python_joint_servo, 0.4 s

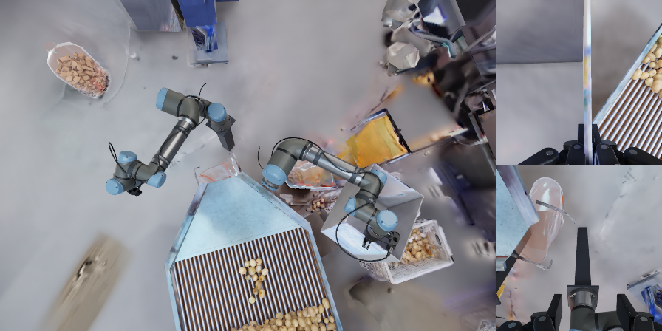R joints -78 -111 -50 -134 96 10, 513 -267 412, -42 0 -91, 2 -100 -1, 57. L joints 4 -88 -75 -89 75 -1, 165 820 507, 25 35 -90, 96 0 27, 7. Camera 363 248 1761, -13 -9 -99, -59 81 0
right.servo_j([-1.355, -1.939, -0.877, -2.344, 1.677, 0.174])
right.gripper.move(0.057)
left.servo_j([0.071, -1.528, -1.308, -1.545, 1.310, -0.026])
left.gripper.move(0.007)

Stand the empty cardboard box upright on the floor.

left.servo_j([0.402, -1.468, -1.491, -1.474, 1.364, 0.161])
left.gripper.move(0.000)
